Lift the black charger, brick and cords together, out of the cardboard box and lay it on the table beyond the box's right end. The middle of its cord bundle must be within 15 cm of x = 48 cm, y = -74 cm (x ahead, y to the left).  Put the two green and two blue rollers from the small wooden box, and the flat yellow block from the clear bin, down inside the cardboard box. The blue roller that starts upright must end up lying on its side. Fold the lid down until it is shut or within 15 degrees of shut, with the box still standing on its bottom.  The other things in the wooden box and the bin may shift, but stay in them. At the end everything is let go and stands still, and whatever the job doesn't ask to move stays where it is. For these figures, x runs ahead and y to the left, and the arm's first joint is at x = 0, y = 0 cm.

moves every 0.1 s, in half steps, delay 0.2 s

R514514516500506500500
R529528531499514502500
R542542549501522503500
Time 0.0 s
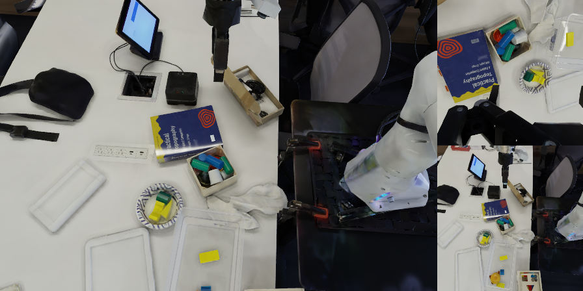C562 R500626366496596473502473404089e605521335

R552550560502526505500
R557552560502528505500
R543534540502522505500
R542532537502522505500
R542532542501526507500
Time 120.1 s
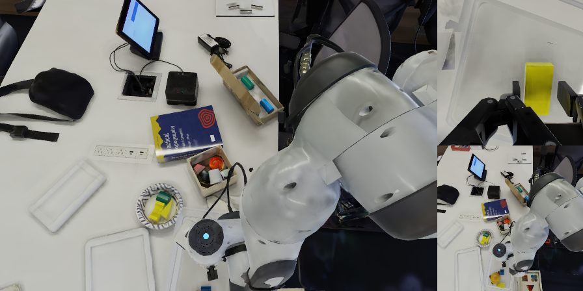C562 R496733278500600500520500402047e543568290

R500500500500498500460
R500500500500498500460
R500500500500498500460
R500500500500500500466
R500500500500500500472
R500500500500500500472
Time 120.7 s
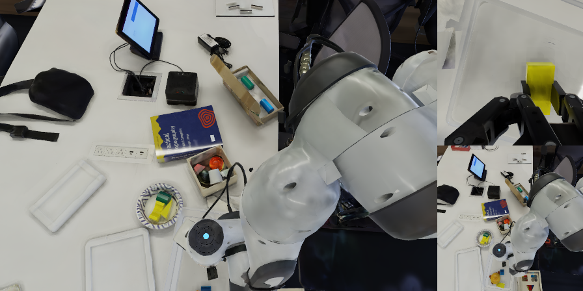C562 R496733278500600500521500402029e543568290

R500500500500500500472
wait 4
R502476501
R502450501
R506412501
R512378504
R520354508
R529342510
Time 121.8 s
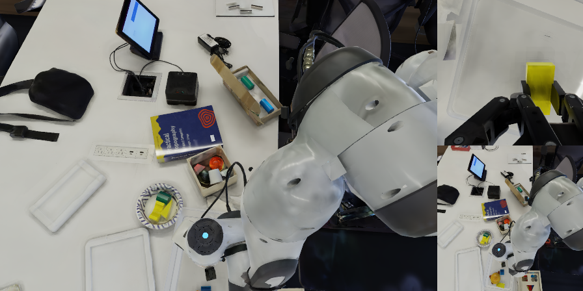C562 R494729277499600499521500402028e545565290

R536340518505500496490
R542344524505500496490
R550358560505498496490
R555372589504496493490
R558398606504496493490
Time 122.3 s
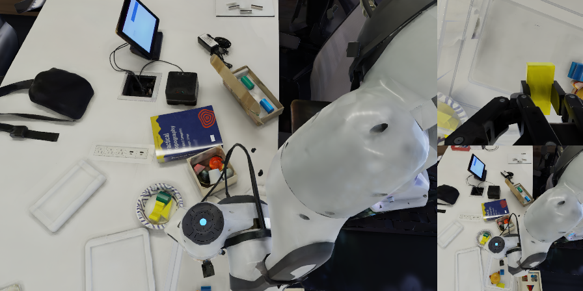C562 R493705278498600499522500402028e557547294

R557416608503494495490
R554428600501492494490
R549446570501494494490
R544448568500494496490
R543448569500492496490
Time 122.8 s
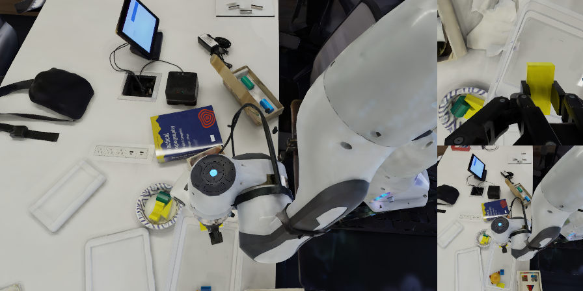C562 R497690295498600501524501403028e567534305

R542444580500492496490
R539450565500494496490
R540448567498494495490
R541446568498494495490
R543444578498494495490
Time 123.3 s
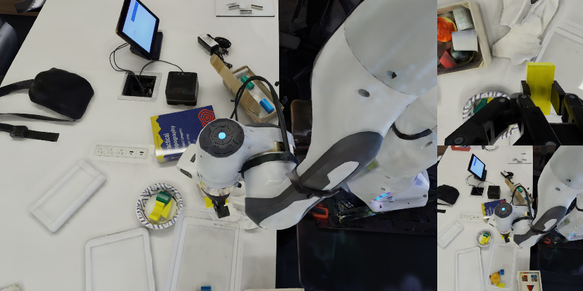C562 R500683308498600501526502404028e573529313

R540452563497494496490
R541454566497494496490
R544454568497494496490
R546454577497492496490
R541460561497494496490
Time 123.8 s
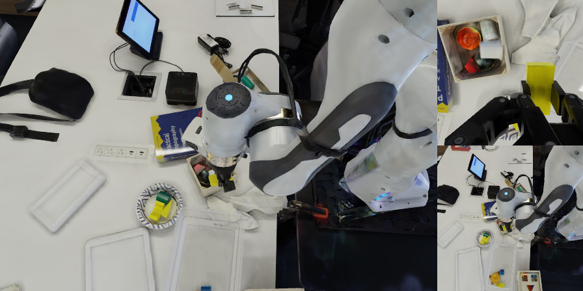C562 R503677322499600501529502404028e580525321

R541462564497494496490
R542464567497494496490
R546466577499492497490
R541470561499494497490
R542474562497494496490
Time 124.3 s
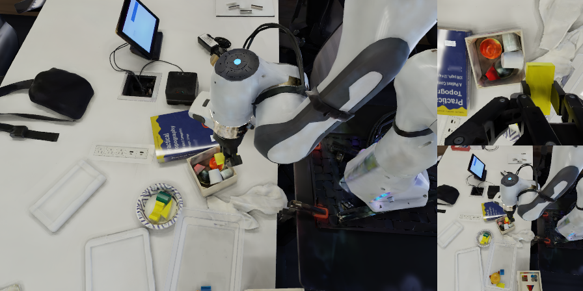C562 R507672336499600501532502405028e587523328

R543476565497494496490
R546476577497492496490
R541480561499494497490
R541484564497494496490
R543486565497494496490
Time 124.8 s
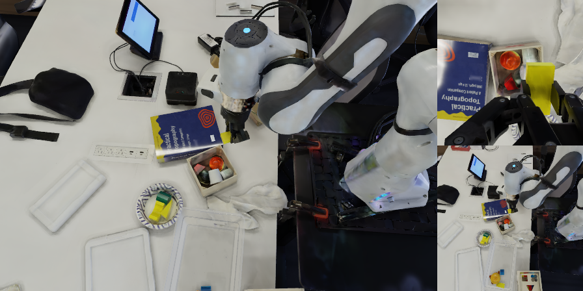C562 R511669351499600501535502406028e593522333

R547490576497492496490
R541490561499494497490
R541492564499494497490
R541496566499492497490
R542500576497492496490
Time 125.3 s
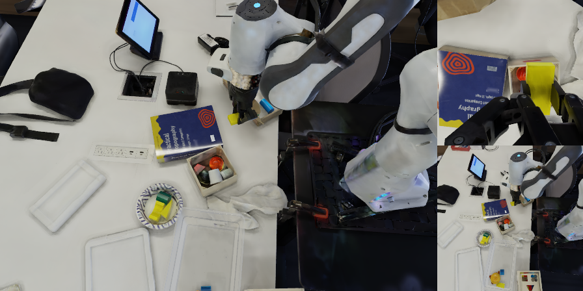C562 R516668365499600501537502407028e596522337

R536498561498494499490
R532504564498494499490
R530508569
R531514581498496499490
R523514568
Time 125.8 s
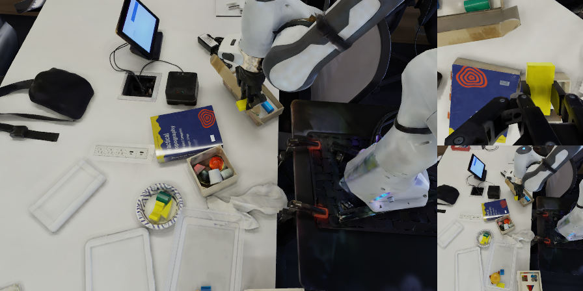C562 R523668377499600501541501409028e597522339

R523520573502496496490
R523524574
R526528585502496496490
R522524572
R522530576504496497490
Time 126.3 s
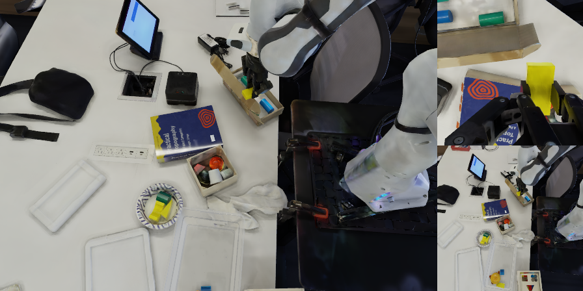C562 R528671390499600499543500410028e592523339

R521536578504494497490
R522542585502494496490
R516536569502494496490
R513544567502494496490
R509552565502494496490
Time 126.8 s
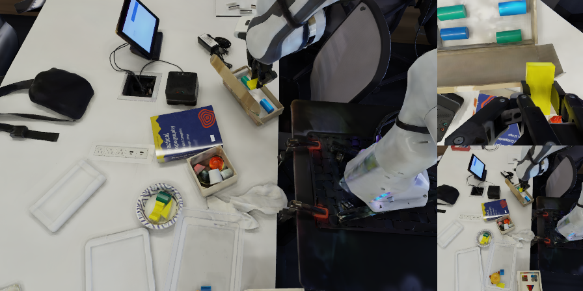C562 R533676404499600500545500411028e580526340

R508560572501494498490
R507550560
R504560558501494498490
R498568553501494498490
R496578556500494500490
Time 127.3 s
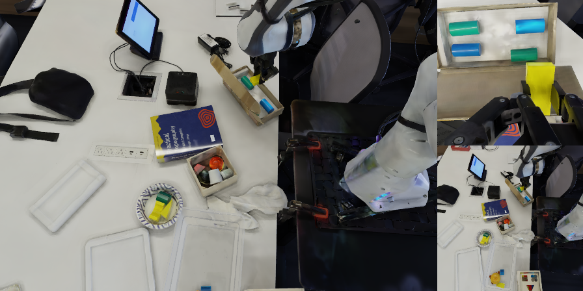C562 R536685415500600500549500413028e569533346

R495566545
R496572547501496498490
R491576547502496501490
R491582549502494501490
R491566540
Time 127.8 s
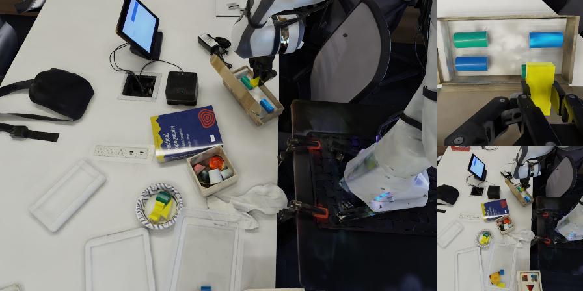C562 R537697423501600500552499414028e560543355

R492568537
R489572535
R487578529
R489580526
R492560520
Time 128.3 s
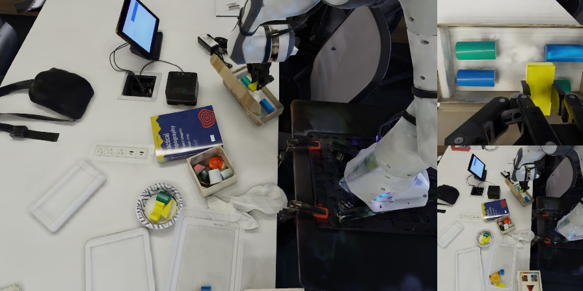C562 R538710428501600500554499416028e555553363

R492552516
R489544512
R487540512
R488532510
R490528511
